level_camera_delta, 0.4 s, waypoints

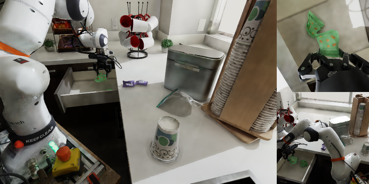R -285 497 972, -6 97 -22, -98 -2 19, 75. Camera 407, 0 55 83, 100 0 0

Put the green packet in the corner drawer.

R499540501502500497499
